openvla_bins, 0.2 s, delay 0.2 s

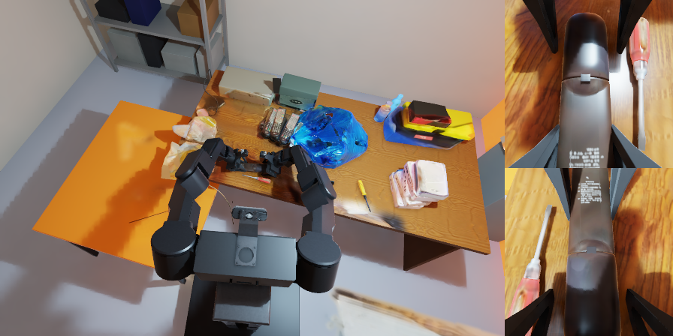R 59 2 1467, -65 32 69, 12 -85 51, 69. L -38 -7 1475, 69 42 58, -11 86 -50, 44. Camera 1285, 2 -50 -86

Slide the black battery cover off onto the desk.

126 126 127 128 128 128 174 128 128 128 128 128 128 0
